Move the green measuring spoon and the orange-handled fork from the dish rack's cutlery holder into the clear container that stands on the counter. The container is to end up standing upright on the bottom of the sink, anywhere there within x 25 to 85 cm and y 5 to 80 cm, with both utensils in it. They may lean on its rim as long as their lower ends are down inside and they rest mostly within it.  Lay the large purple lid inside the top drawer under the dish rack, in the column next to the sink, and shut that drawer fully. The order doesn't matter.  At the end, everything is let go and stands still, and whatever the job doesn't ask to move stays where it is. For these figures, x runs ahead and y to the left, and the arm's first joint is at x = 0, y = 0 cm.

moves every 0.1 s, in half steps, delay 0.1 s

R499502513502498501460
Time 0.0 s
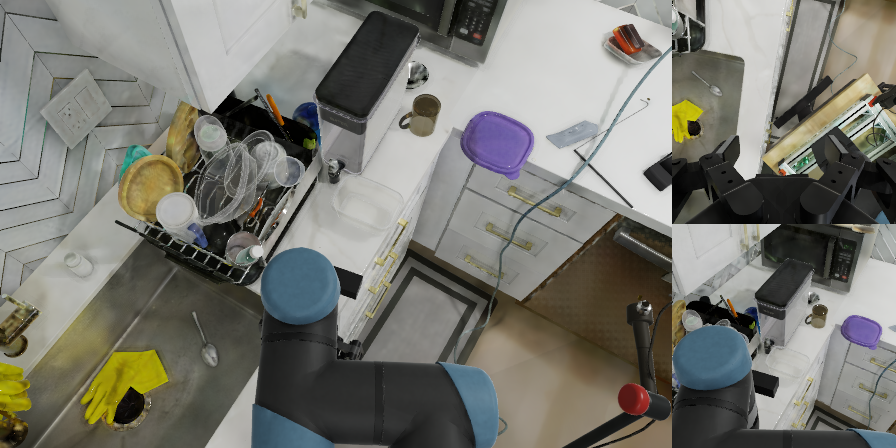C563 R492686292500600500594500465085

R501504527504496501460
R501510562509492504460
R502514589514488505460
R502518622518484505469
R504520634521482507481
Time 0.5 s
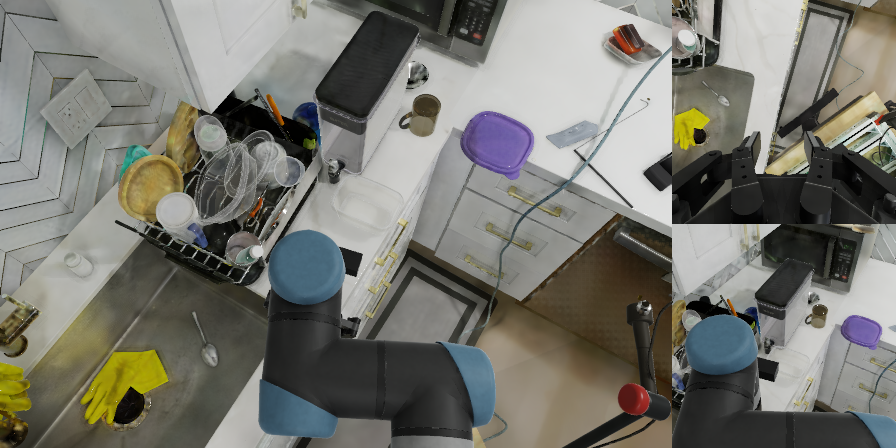C563 R492688304498600507596504471039

R503522645522482506493
R503522645523482508500
R503522645522482506500
R504522644523480508500
R503522645522480506500
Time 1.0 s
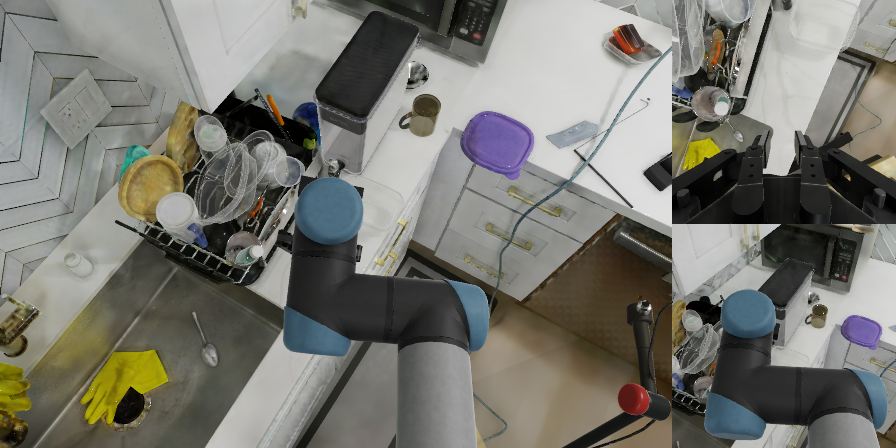C563 R492692336491597523598513486026

R503520645523482508500
R503522645521482507500
R504522644523482508500
R504524644522480506500
R504522642522482506500
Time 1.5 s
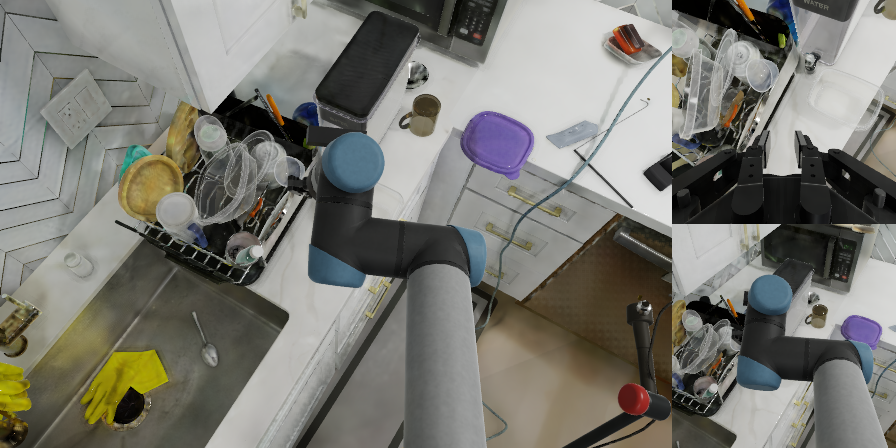C563 R493696368481590539598519504026

R503522630518482505500
R503520617518484505500
R502516582512488505500
R503512555509494504500
R502506522
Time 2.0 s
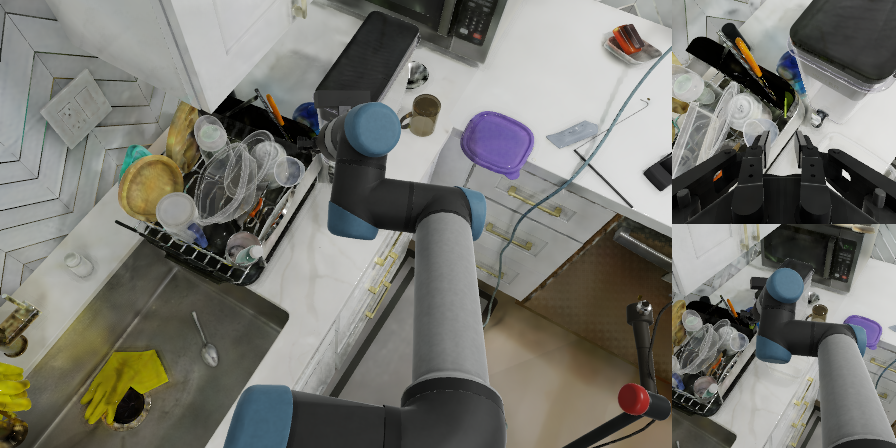C563 R493700394472583548596522519026

R503504510
hold
hold
R502504499
R502504499
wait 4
R497510505
R493518512
R485540529
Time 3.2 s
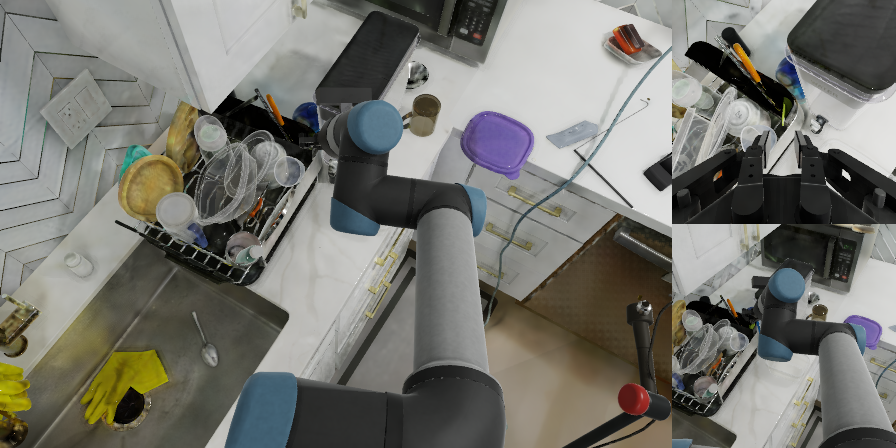C563 R493701397471582549596522519026

R478552541498498501500
R477560544
R477554537
R480540526
R483528521
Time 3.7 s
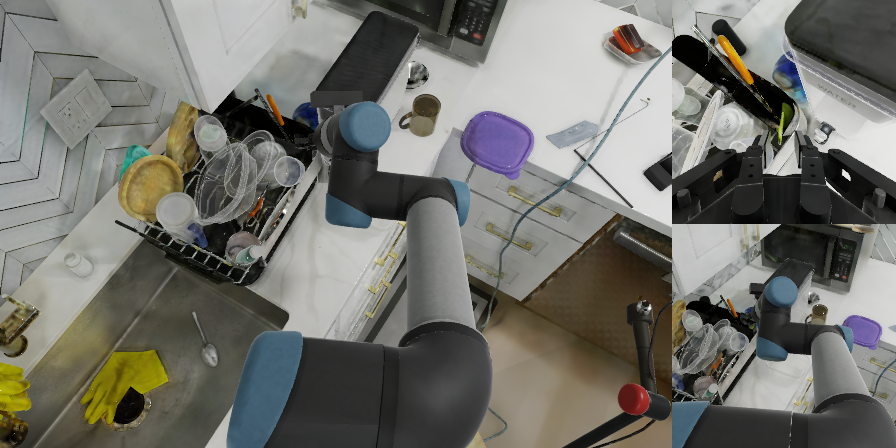C563 R490713404471583547595523520026

R491512511
R493504506
R496496501
R496496501
R496496501
R496498501
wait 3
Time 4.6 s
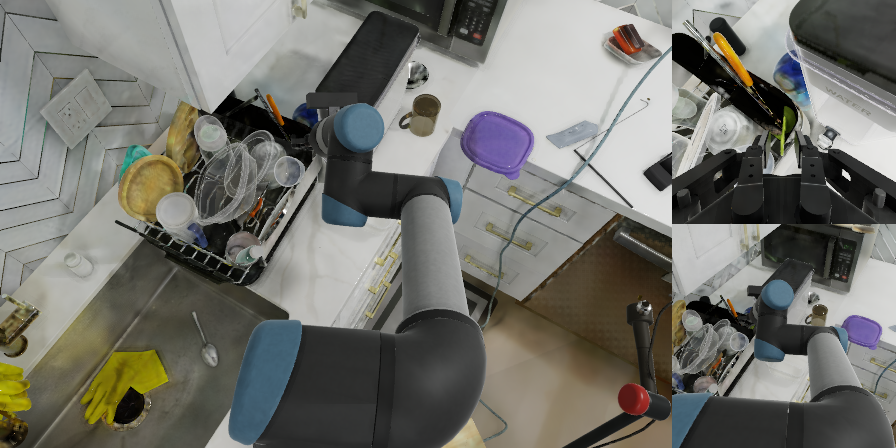C563 R488715406471583548595522520026

hold
R500498500500500500474
R500498500500500500474
R500498500500500500475
R500498500500500500488
hold
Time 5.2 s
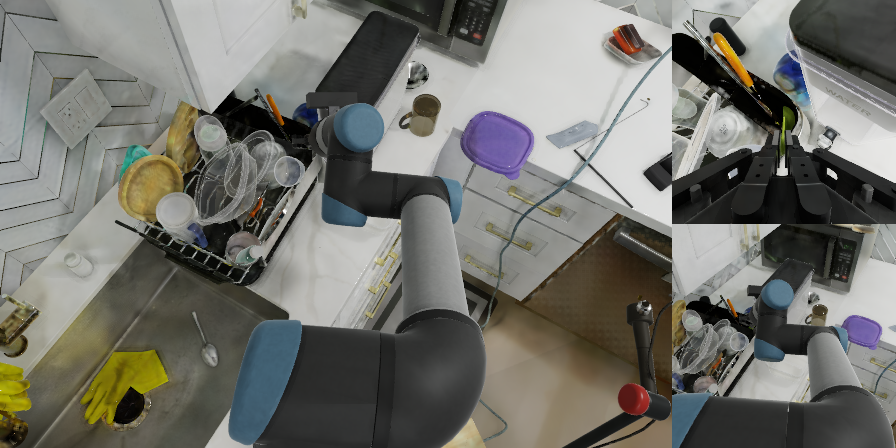C563 R488715406471583548595522520004

hold
R501486498
R501474496
R502446491
R504426491
R505410488
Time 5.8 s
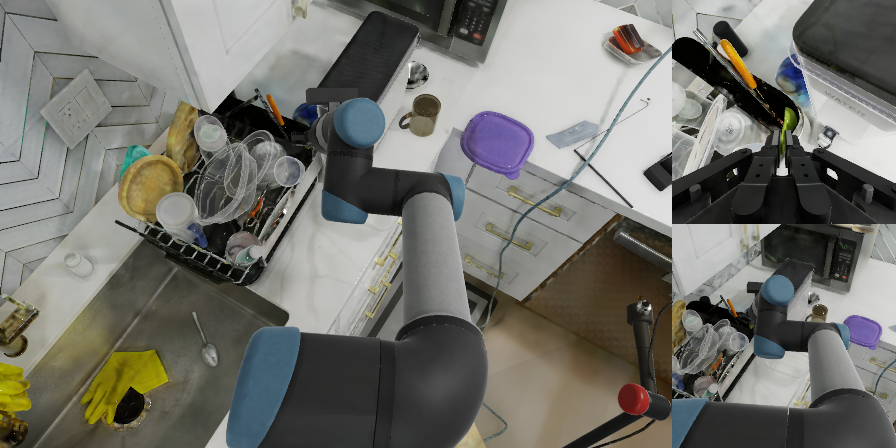C563 R488710405471583547595522520005

R507408488
R514418484504498499496
R521426480506496498496
R538462473512488499496
R549490466515482500496
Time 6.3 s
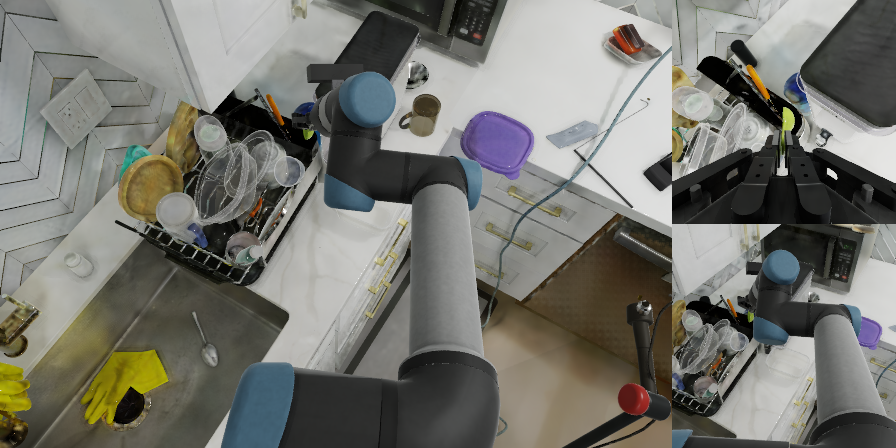C563 R490692402470582549595521522004

R570536454521474500496
R581558447525468501496
R593580439529464500496
R595582438531462500496
R596586436533462499496
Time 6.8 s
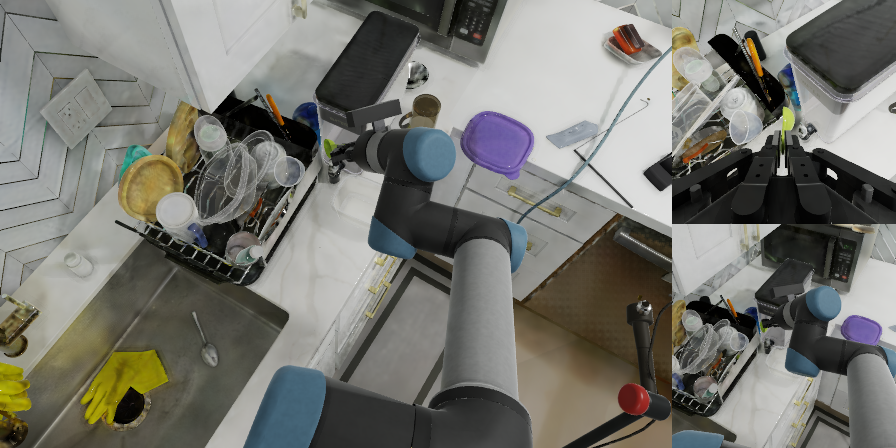C563 R506702391458572554587516547004

R598586435534460501496
R590582442529464500496
R581574449525468499496
R554554464516480500496
R538538473511486501496
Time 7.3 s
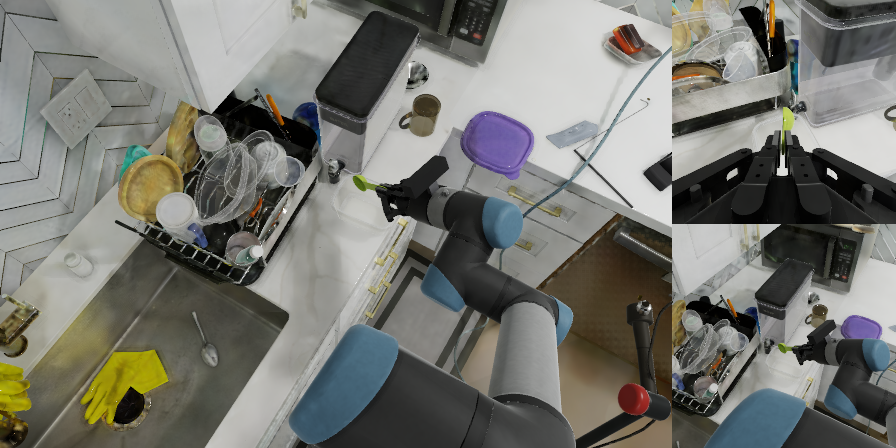C563 R525718379442560556570501571004

R517520487502494501496
R510514491
R501508498
R501506498
R501506498
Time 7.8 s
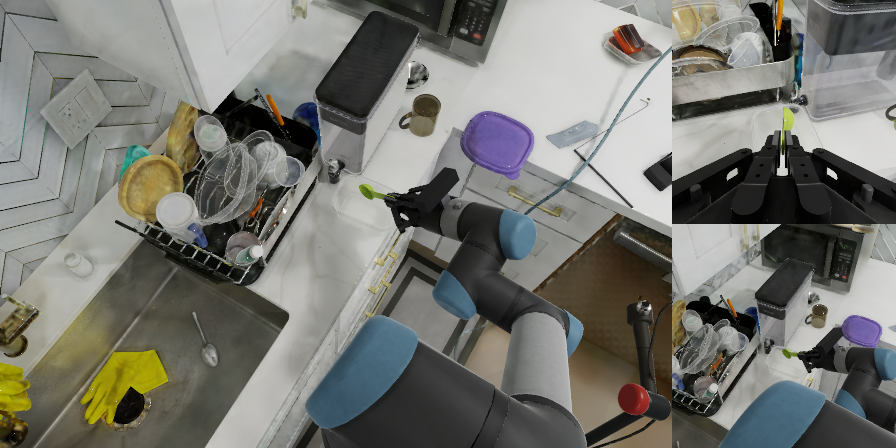C563 R528722377439558555567499574004

R501506498
R501504498
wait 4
R497512503
R496522507
R488552516
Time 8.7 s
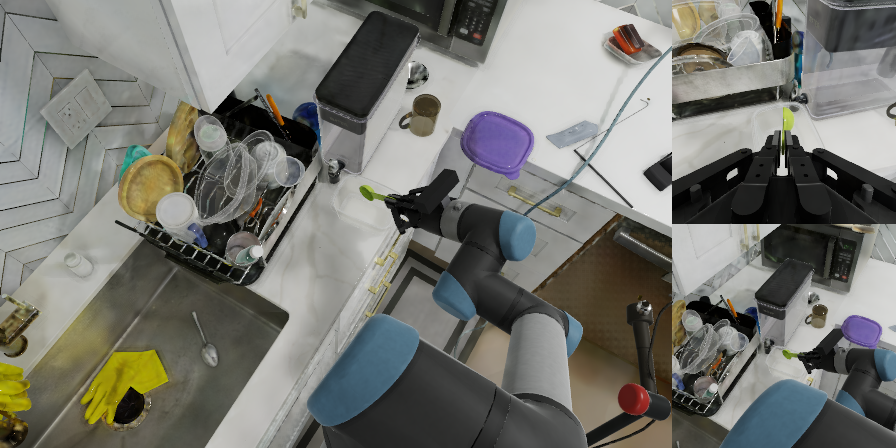C563 R528723377439558555567500574004

R481572522
R478582525501500502496
R481576520
R487558514
R490546509
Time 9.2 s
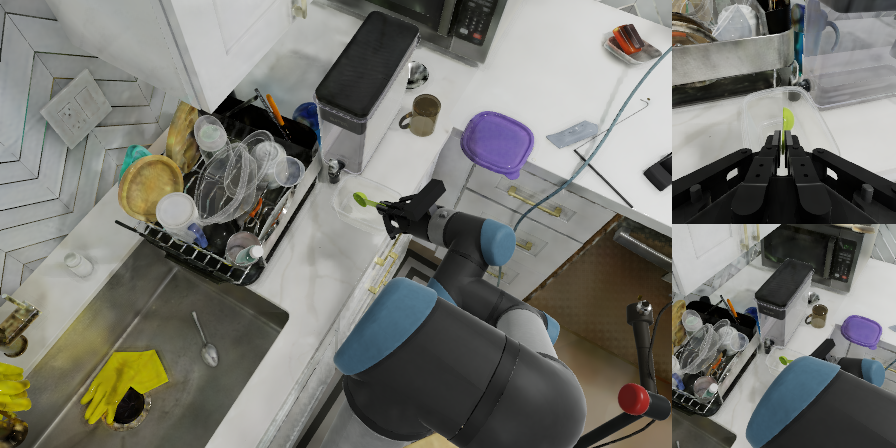C563 R525738380439557555567500574004

R493526506
R493518506
R495506505
R497502503
hold
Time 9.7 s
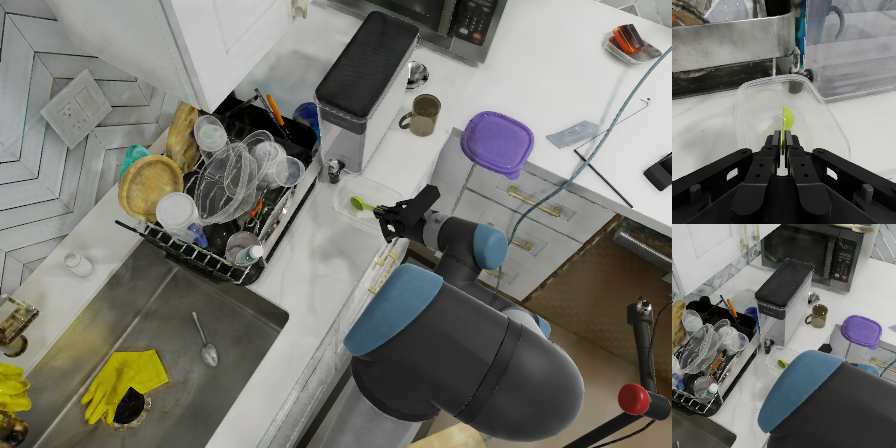C563 R524744381439557555567500574004

hold
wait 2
R499498502500500500514
R499498502500500500514
R499498502500500500514
R500500500500500500505
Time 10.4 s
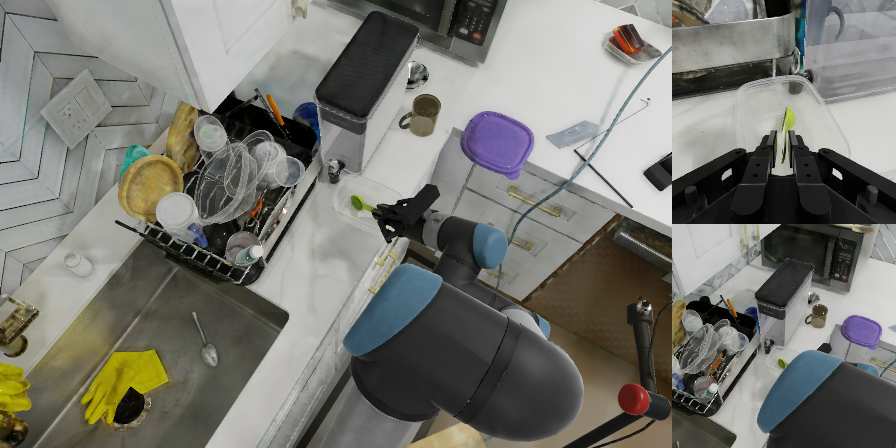C563 R524744381439557555567500574015

R503488497
R507476494
R513446488
R519424485
R506412492
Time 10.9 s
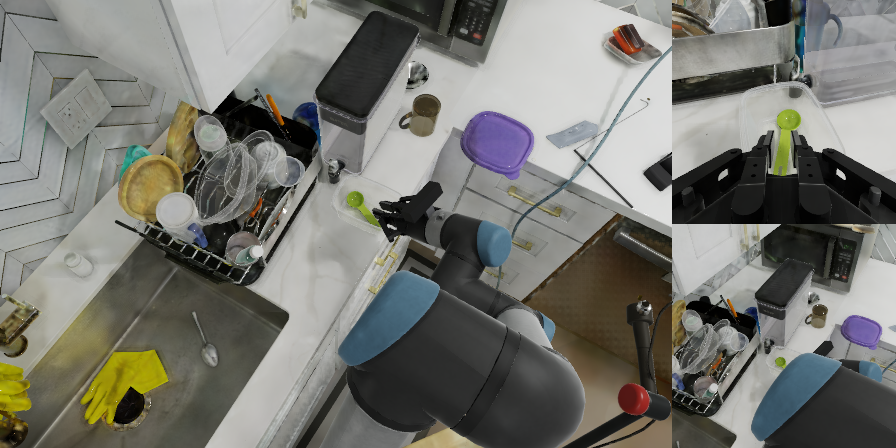C563 R525738380439557555567501574018

R491416505
R459422530500504500500
R439424548499506498500
R414424565499508498500
R410422571500508500500
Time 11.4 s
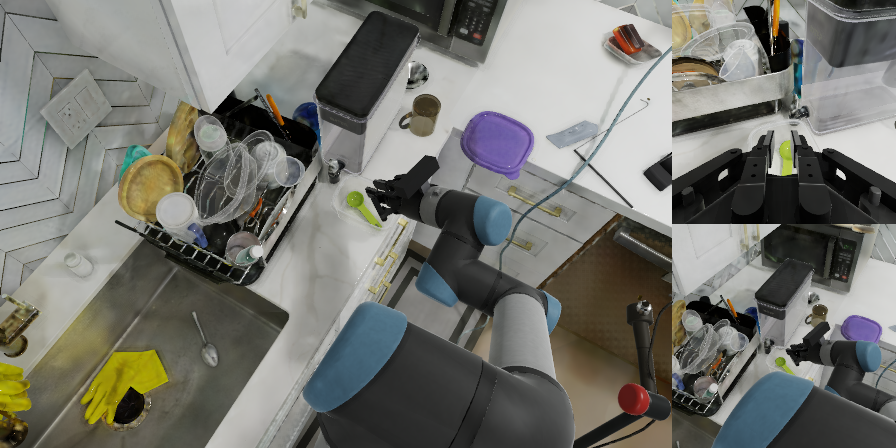C563 R518721385441558556569501573018

R404420572498508501500
R404422572498508501500
R404422572498508501500
R404424574500508500500
R403438579498508501500
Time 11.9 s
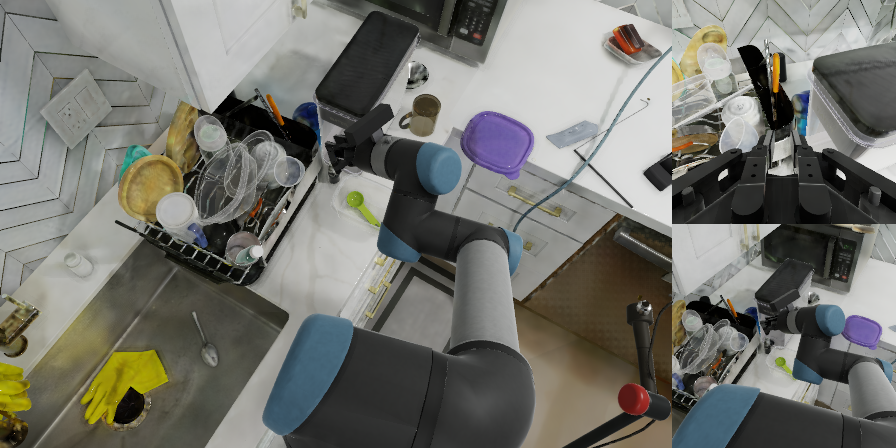C563 R497703401444558559573501568018

R401452583498508501500
R409482583
R420500578
R445514557
R465514539
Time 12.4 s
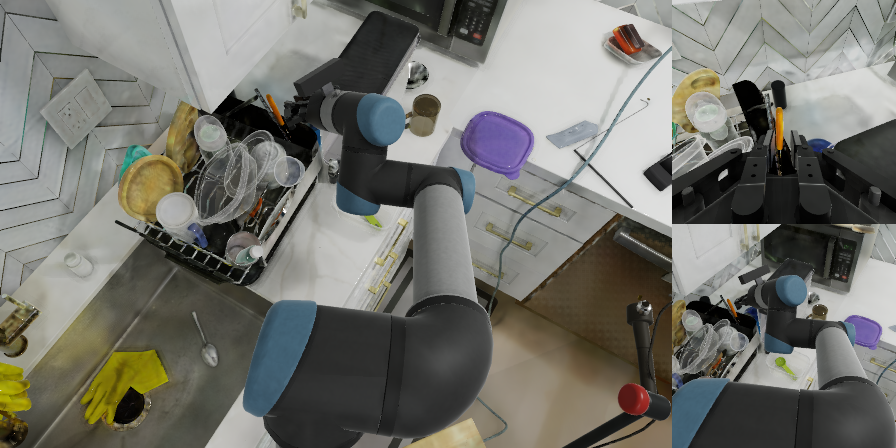C563 R477696419446559561576502565018

R486510516
R494506508
hold
hold
R492504510
R487506520502500501500
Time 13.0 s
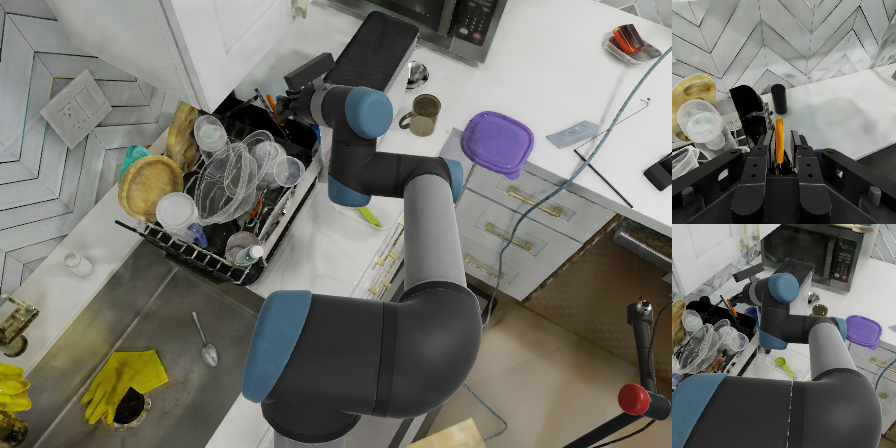C563 R474697423446559561576502565018

R469514546507500504500
R457520562510500508500
R452530565508500506500
R457534555
R469530538
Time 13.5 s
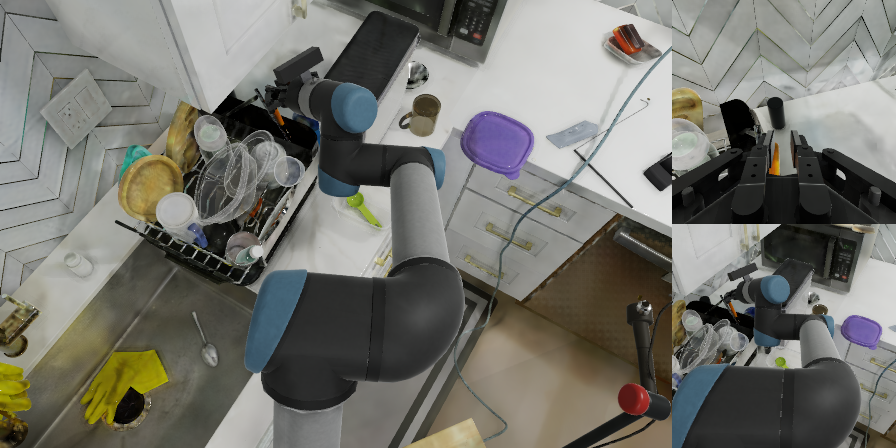C563 R467701433445554564576501565018

R476524527
R486514510
R490508503
R492502494
R490502492
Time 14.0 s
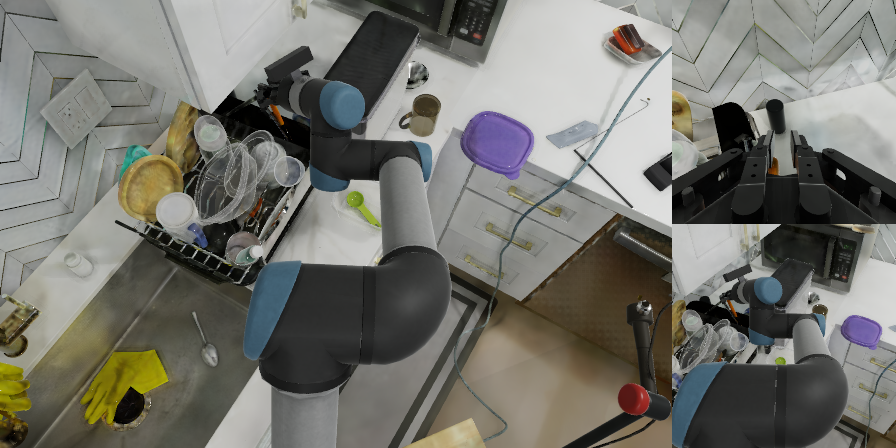C563 R462705438445554564576501565018

R490502492
R492498492
R495498495
R497496497
R503502495498500499500
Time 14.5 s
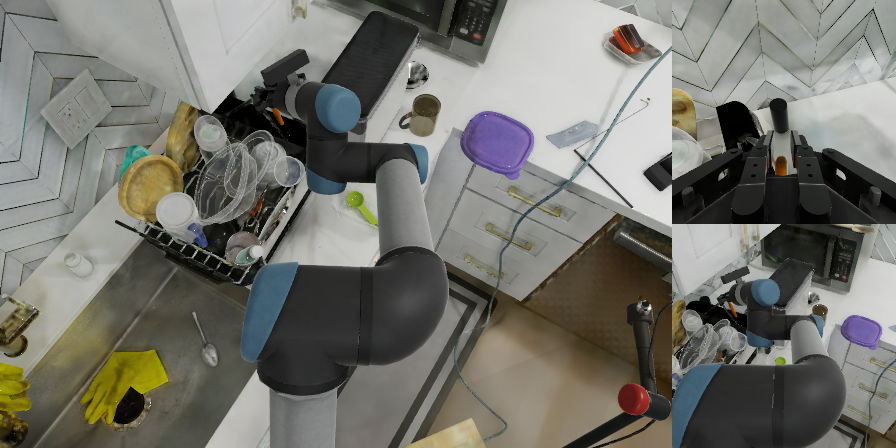C563 R461706437445554563576502565018

R506510492495500495500
R511518487492500492500
R515520486489500491500
R513518486489500491500
R511514489490500492500
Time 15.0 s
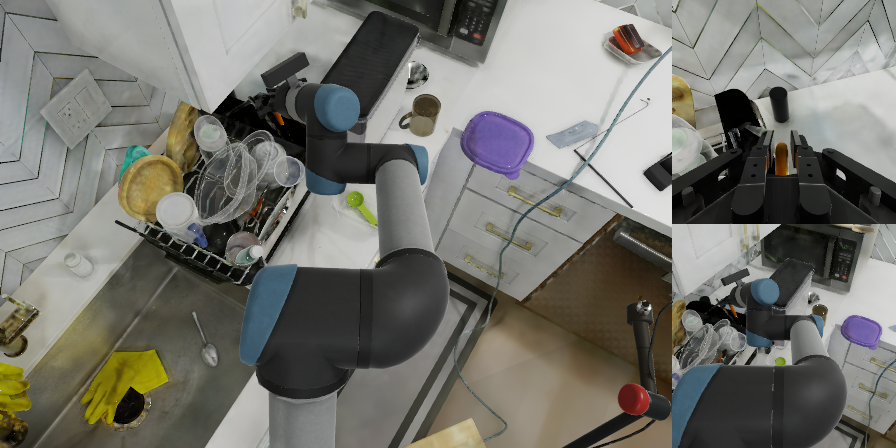C563 R462710435447560560576502565018

R508506492495500495500
R505498495
R503494497
R504494499
R504494499
R502496499
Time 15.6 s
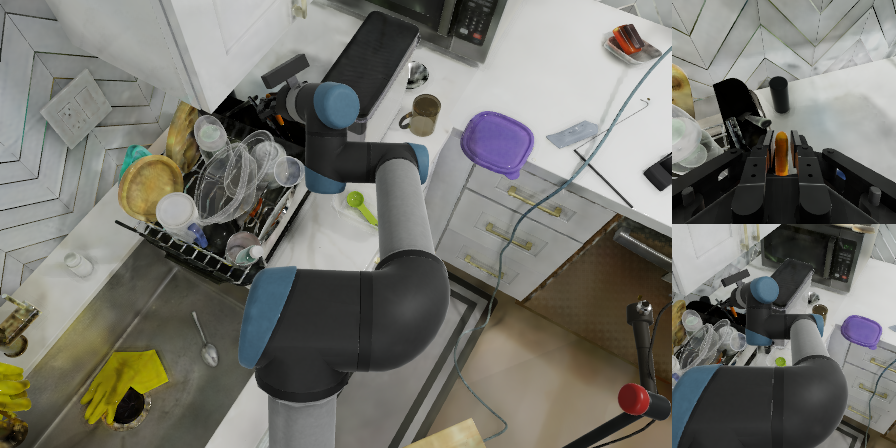C563 R463712434449563558576502565018

hold
hold
hold
R502500499500500500482
R502500499500500500482
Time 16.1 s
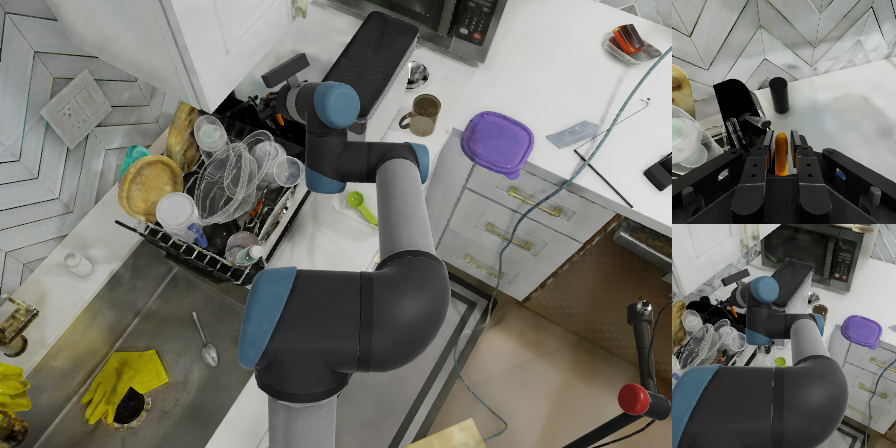C563 R463711433449563558576502565018

R500498500500500500482
R500500500500500500488
R500500500500500500488
R500498500500500500488
R504484499
R505470496
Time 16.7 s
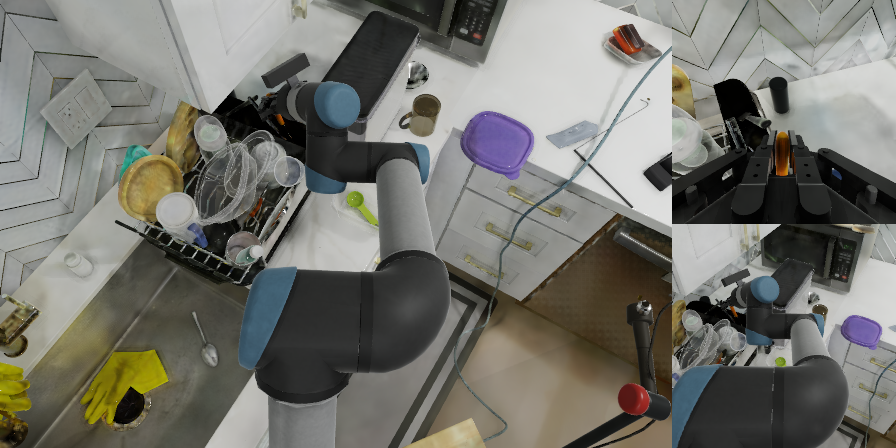C563 R463711433449563558576502565012

R512440492
R515420487
R519404486
R517402487
R522404482
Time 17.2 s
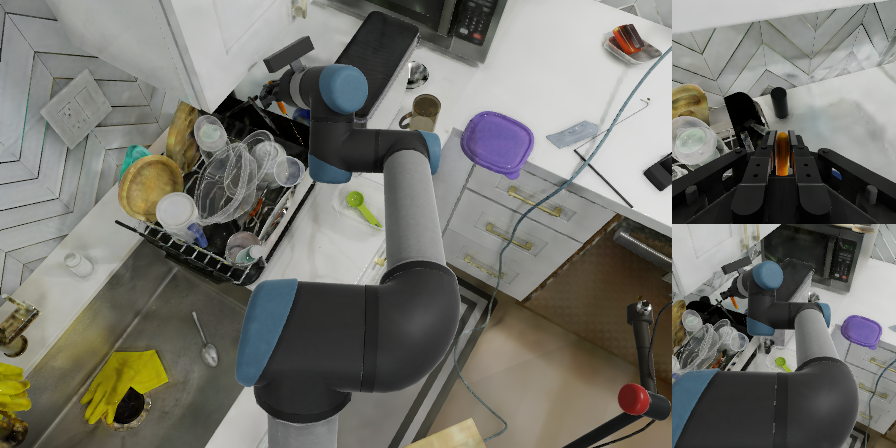C563 R466697431449564558576502565012

R528408474501496498490
R547432452502490493490
R560454434501482489490
R580486405502474485490
R589500393502468483490
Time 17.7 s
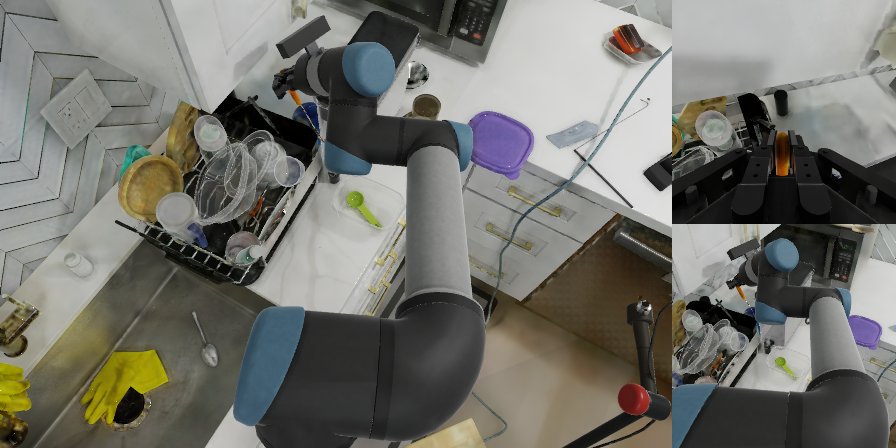C563 R476682421448566554571499570012

R584540392502460477490
R572564401501454475490
R552604417500448469490
R542624426502444468490
R529630440502446468490
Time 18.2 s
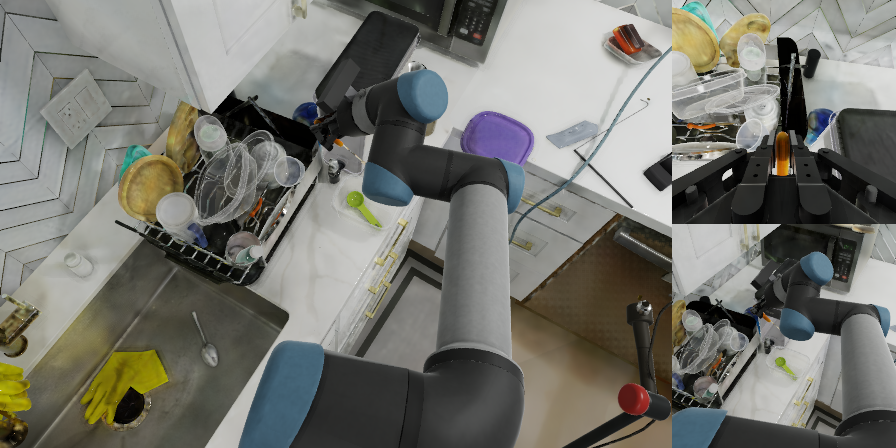C563 R492694399446576537542487590012

R526626445501450473490
R518592462499466480490
R513568473498476486490
R506532490498490494490
R501520496
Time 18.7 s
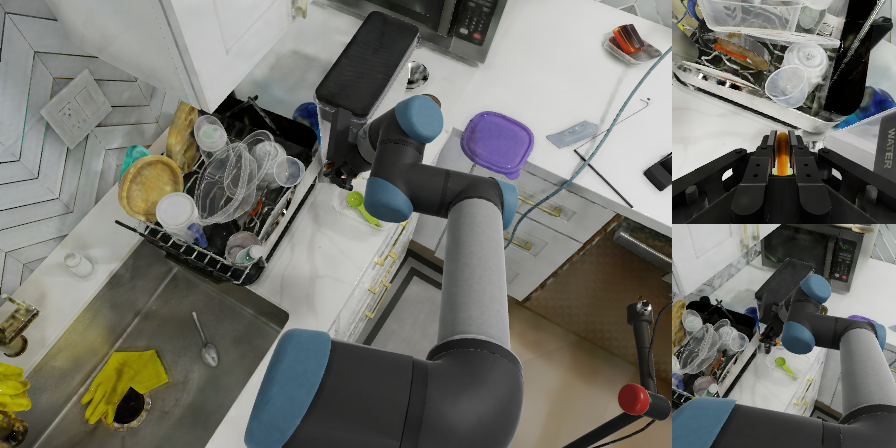C563 R497715389452585522511481598012

R498508499
R498508499
R498508501
R500506500
hold
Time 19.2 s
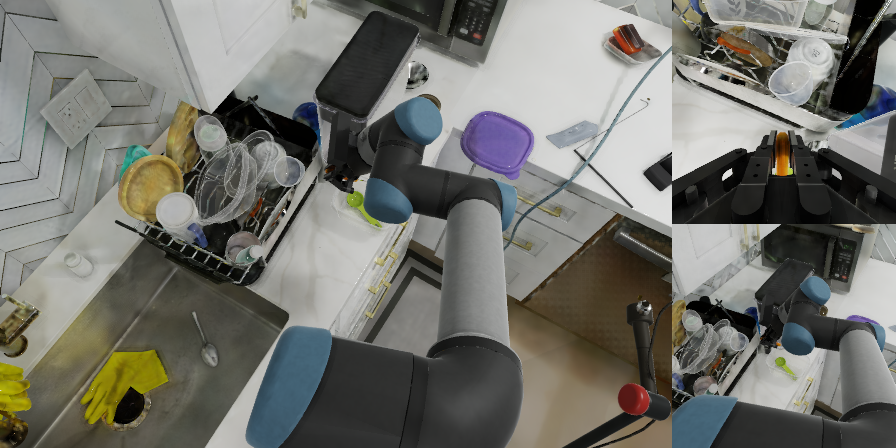C563 R497716389452585521510482598012

hold
hold
R498512501
R498524501
R498556501
R498578501
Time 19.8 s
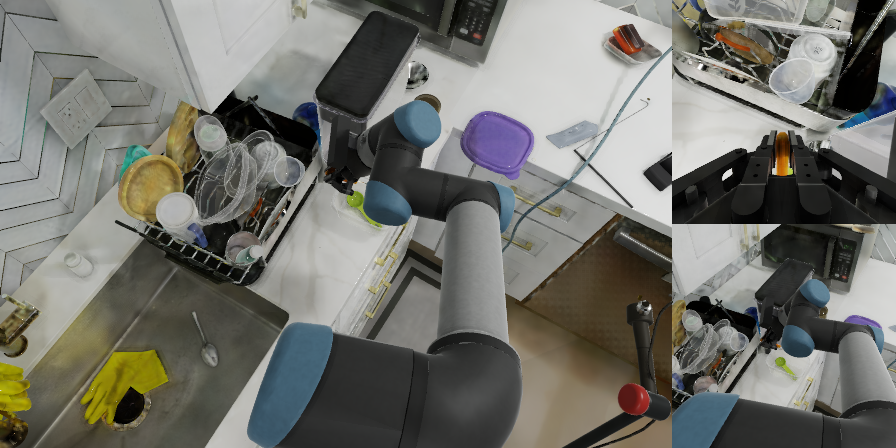C563 R497719389452585521510482598012

R498592501
R498586499
R498568499
R498554499
R498532501
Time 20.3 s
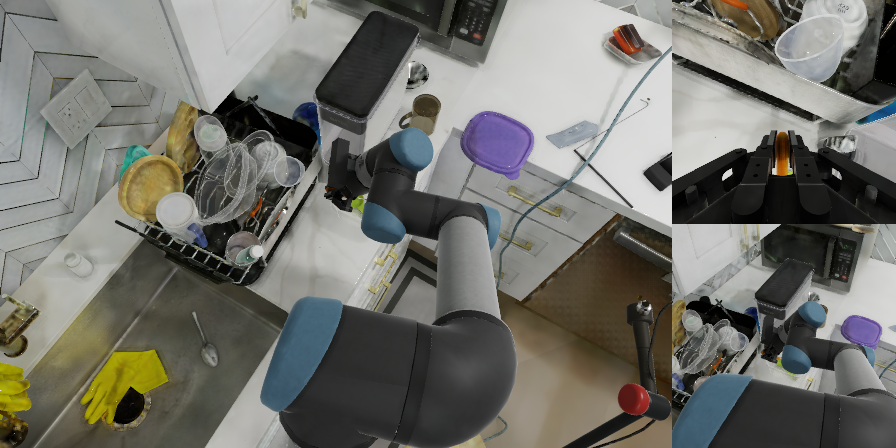C563 R497736389452585521510482598012

R498522499
R498510499
R498506499
hold
hold
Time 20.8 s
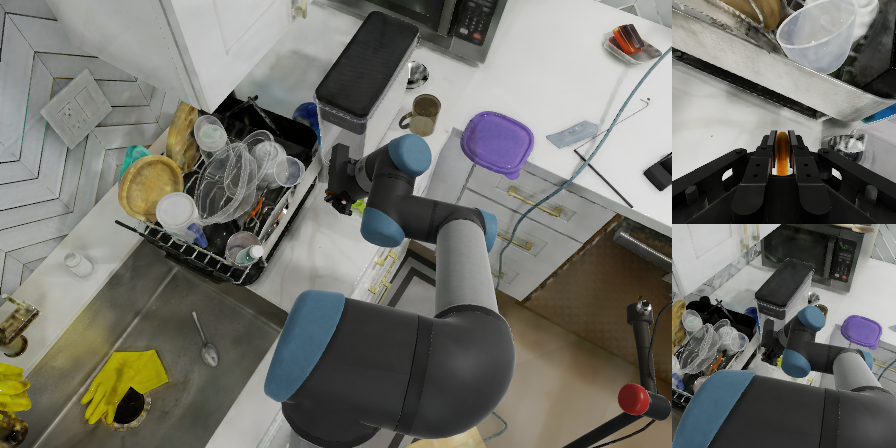C563 R497740389451585521510482598012

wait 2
R499502498500500500518
R499502498500500500518
R500500500500500500518
R502500499500500500512
R507486496
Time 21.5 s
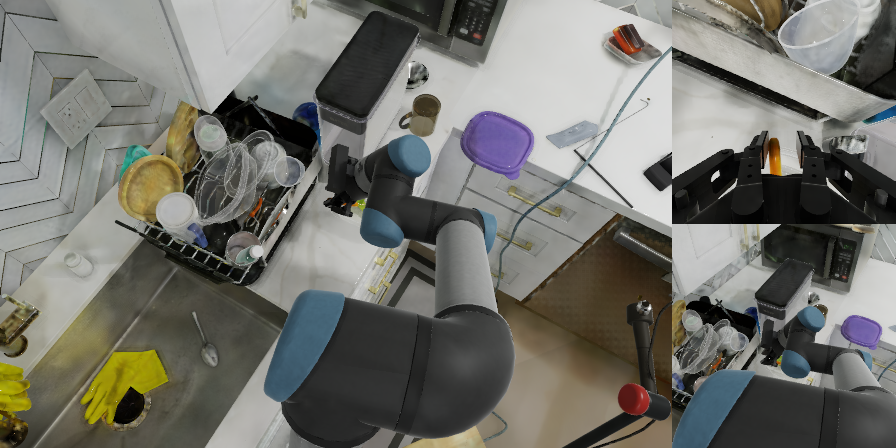C563 R497740389451585521510482598029

R515474494
R531448485498504494500
R542432478497508490500
R547440468494520479500
R544460463492528471500
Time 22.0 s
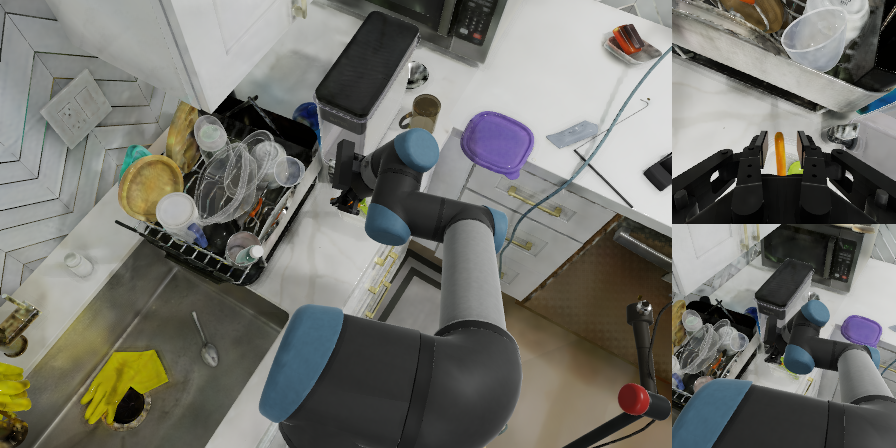C563 R502732386455587520512483598030

R547480454488540458500
R550480447486544450500
R547482445486544450500
R542482449487542454500
R530486465493530467500
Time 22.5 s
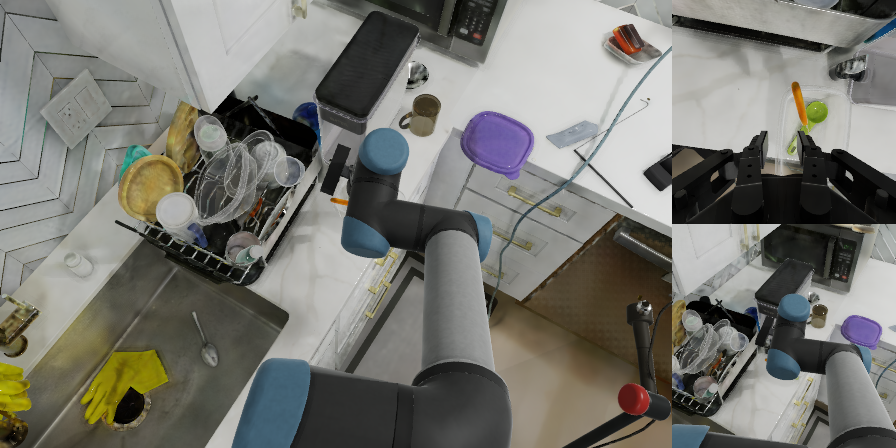C563 R512729375493598518536485592030

R520488476496520476500
R508490490499508490500
R503492495
R500492500
R500492500
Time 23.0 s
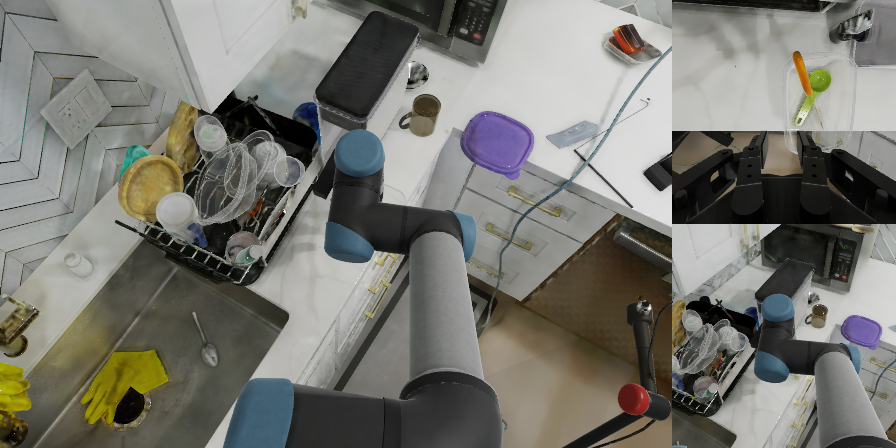C563 R516728370509598515545483588030

R500492500
R500492500
R500496500
hold
hold
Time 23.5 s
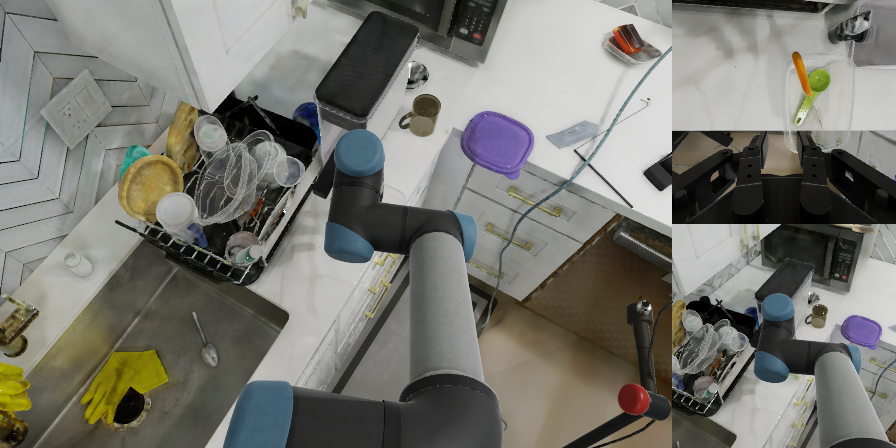C563 R516727370509598516545482588030

hold
R499510504501498502500
R498522509
R498554517499494502500
R500580523498490501500
R500590523498490501500
R503584518
R503564512
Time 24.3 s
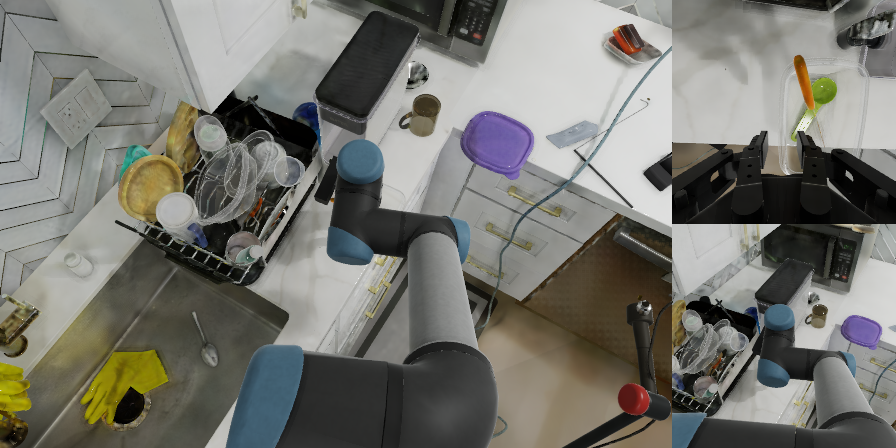C563 R516740375507598516540483590030

R504550507
R502528501
R502516499
R502508499
R502506499
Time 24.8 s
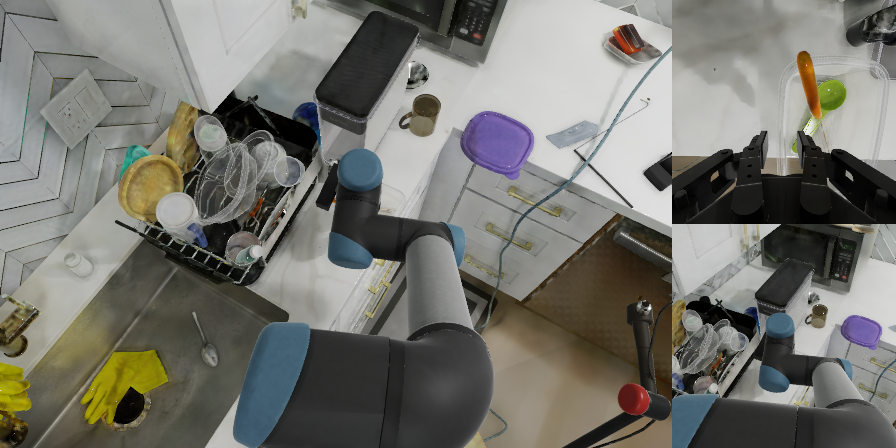C563 R516747376507598516540483590030

R502506499
R502504499
R502504499
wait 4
R500500500500500500470
R500500500500500500470
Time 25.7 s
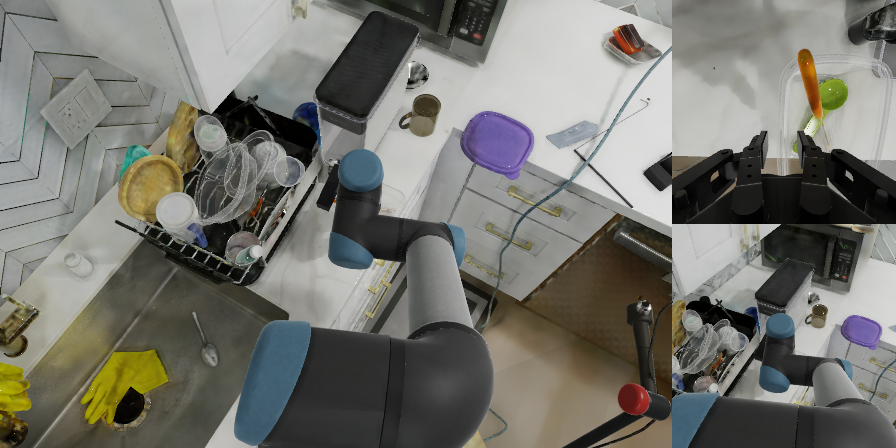C563 R516747376507599516540483590030

R500500500500500500470
R500498500500500500484
R500498500500500500489
R500498500500500500489
R500484500500500500489
R502470499
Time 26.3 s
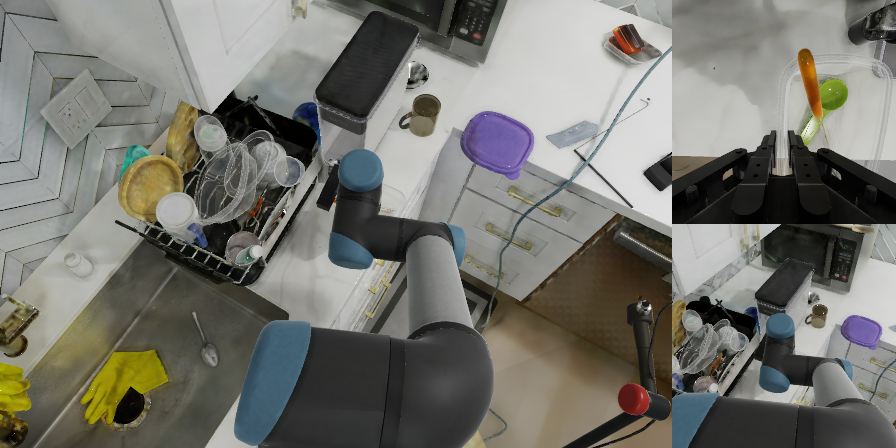C563 R516747376507599515540483590011

R500442492
R498424486
R481428462
R468448443502502499490
R443472406501504498490
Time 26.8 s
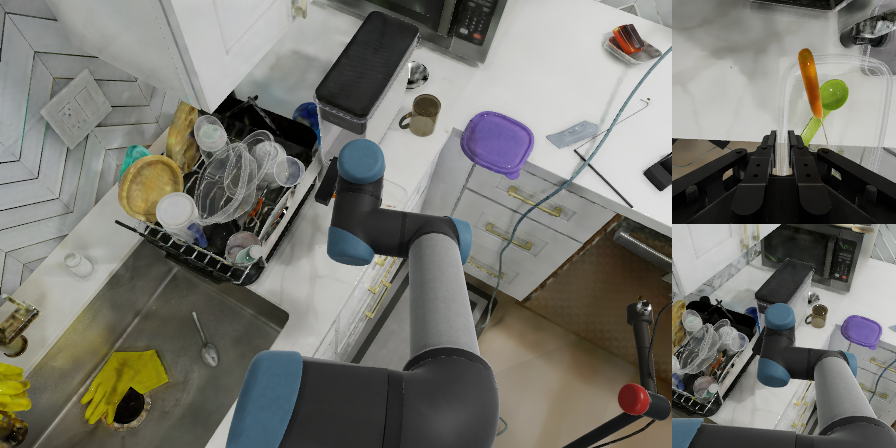C563 R515736371507599515540484590011

R429484387
R419490371501504498490
R419492371499504498490
R418492369499506498490
R418492369
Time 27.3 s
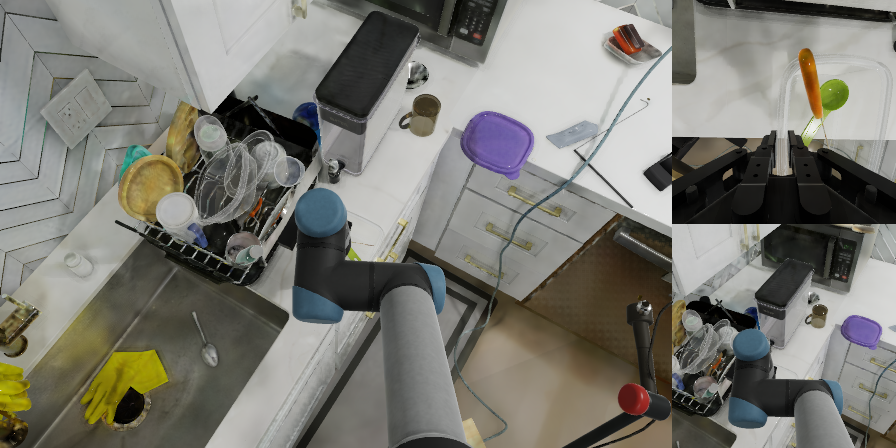C563 R499734345509599514543483589011

R418492367501506498490
R418492369
R418494367501506498490
R418494367499504498490
R418494367
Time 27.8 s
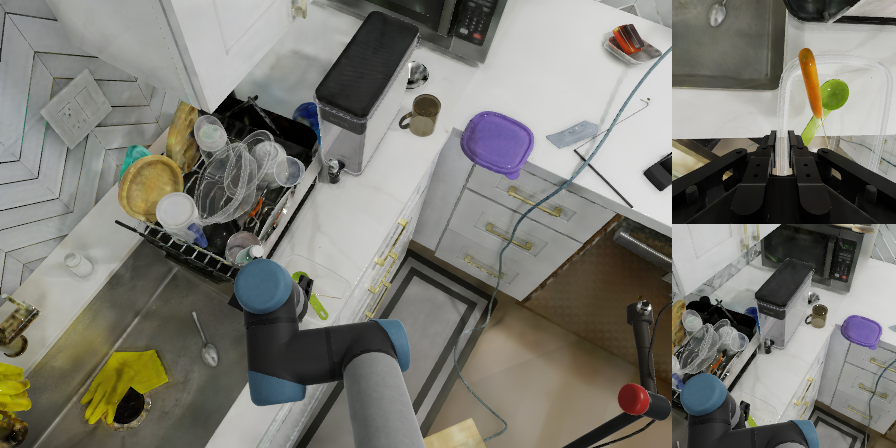C563 R481733316510598514546483587011

R418494367499504498490
R409496374
R401498380499504498490
R382500404
R370502422499504498490
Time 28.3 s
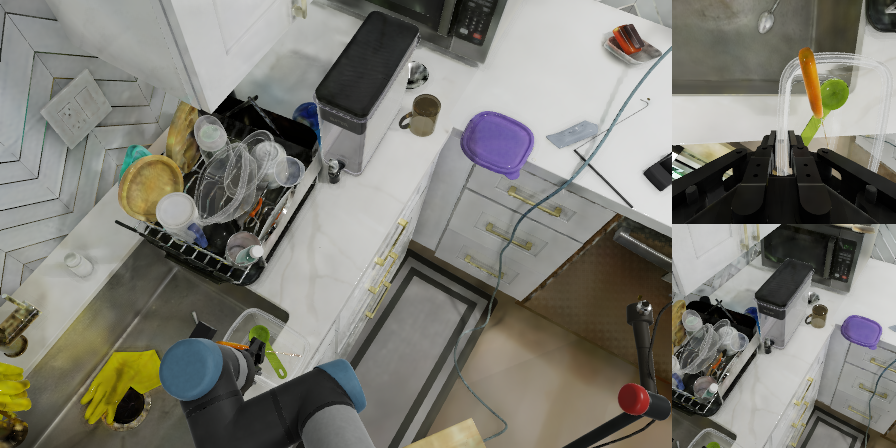C563 R461732288512598513549483586011

R356502451
R351504462
R347506474
R349508473
R372526479
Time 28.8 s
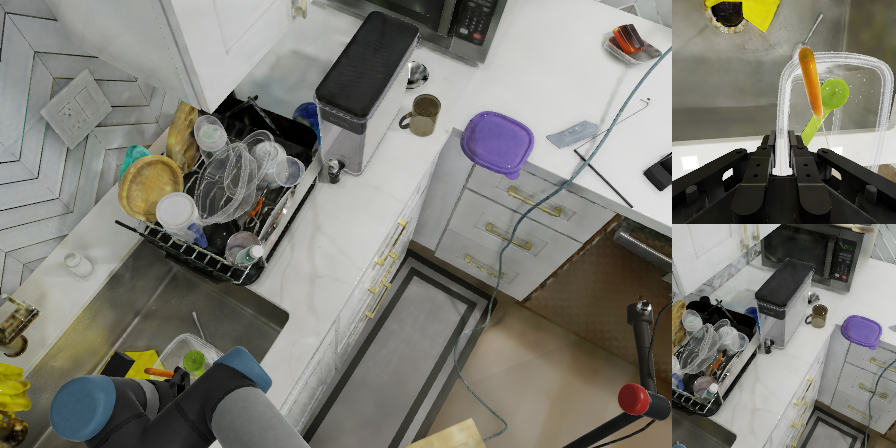C563 R429733277513598512550483585011

R393544482
R430584488
R450606493
R475636499
R485646500
